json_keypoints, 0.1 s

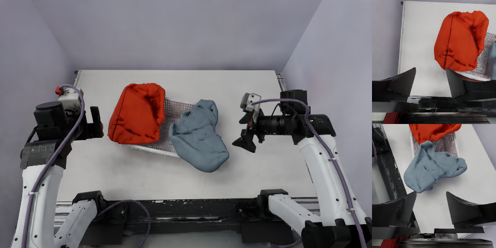R 216 -190 246, 33 76 -56, 93 -37 4, 84. L 248 325 237, 81 4 -59, 5 -100 0, 87. Camera -124 5 858, 52 -3 -85, -2 -100 2
{"right": {"points": [176.0, -281.0, 313.0, 167.5, -170.2, 244.1, 264.0, -209.2, 248.2]}, "left": {"points": [151.8, 320.2, 307.5, 251.0, 271.0, 236.6, 246.0, 378.3, 236.5]}}

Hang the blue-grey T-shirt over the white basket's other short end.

{"right": {"points": [162.8, -286.8, 304.1, 152.8, -173.0, 239.9, 250.1, -213.3, 239.7]}, "left": {"points": [147.8, 328.8, 303.5, 247.2, 272.0, 238.7, 250.2, 379.9, 238.7]}}
